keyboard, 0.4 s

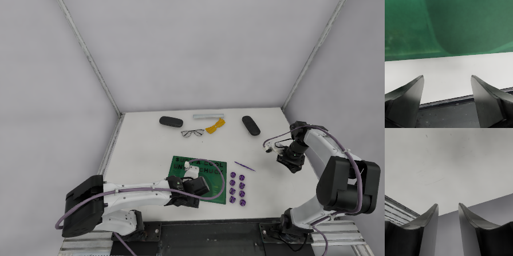R 450 725 359, 1 100 0, 49 -1 87, 30. L -44 772 239, 8 90 43, 97 2 -23, 69. Camera 825, -2 76 65, 100 3 0

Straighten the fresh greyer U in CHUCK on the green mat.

R> x1 L> a3 f11 w5 k3 q2 j1
